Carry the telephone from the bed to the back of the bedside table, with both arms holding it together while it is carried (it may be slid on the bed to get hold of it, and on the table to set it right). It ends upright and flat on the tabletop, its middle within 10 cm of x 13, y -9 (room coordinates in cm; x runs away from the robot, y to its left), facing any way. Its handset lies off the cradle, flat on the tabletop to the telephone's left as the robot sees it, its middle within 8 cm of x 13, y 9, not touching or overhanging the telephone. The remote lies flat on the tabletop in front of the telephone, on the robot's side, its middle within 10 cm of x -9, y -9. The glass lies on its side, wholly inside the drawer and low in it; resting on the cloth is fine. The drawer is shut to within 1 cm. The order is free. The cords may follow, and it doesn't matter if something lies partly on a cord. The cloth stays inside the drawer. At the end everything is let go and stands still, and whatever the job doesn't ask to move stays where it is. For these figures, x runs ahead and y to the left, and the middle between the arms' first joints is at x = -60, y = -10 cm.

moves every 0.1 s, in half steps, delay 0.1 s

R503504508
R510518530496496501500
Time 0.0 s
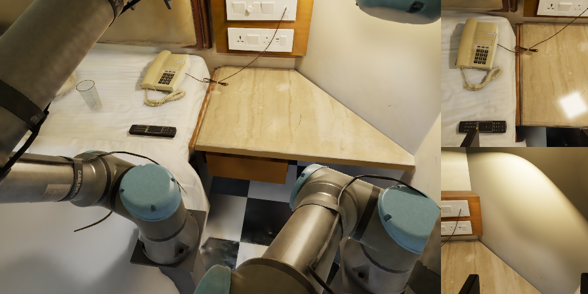C548 R566542394532554578594491468088 L451581440510586550599498483088

R518540564490490504500
R521568598484486504500
R518598626480480506500
R503632647476476504500
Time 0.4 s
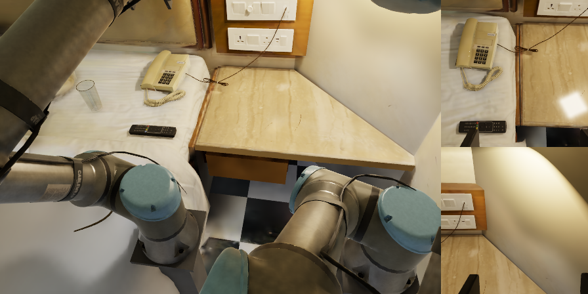C548 R568550406526560576596491474088 L451581440510586550599498483088

R486668656470474504500
R455704656469470503500
R428738640465468501500
R400768615465464499500
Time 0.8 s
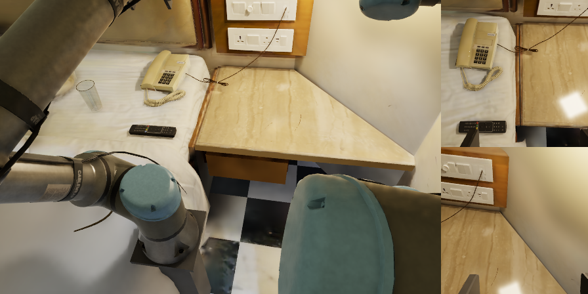C548 R565582434512573567599490493088 L451581440510586550599498483088

R426678562476478499500
R412690537477476497500
R394718513475474494500
R404700506475476494500
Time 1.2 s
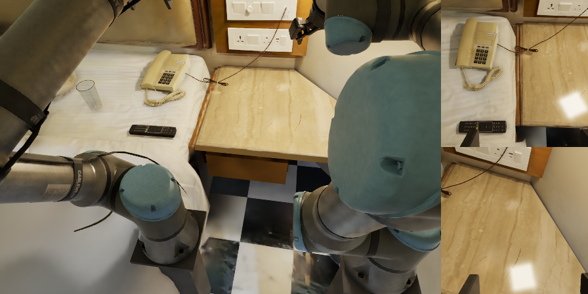C548 R549619446503583555599489511088 L451581440510586550599498483088

R405692476476476493500
R398706446475472492500
R409686449477474492500
R424668427480476492500
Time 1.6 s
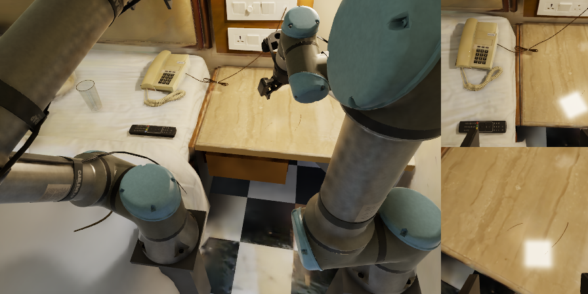C548 R529659441498591540595488530088 L451581440510586550599498483088

R426672404479474490500
R411722354472466486500
R435684353476470484500
R456648360480474486500
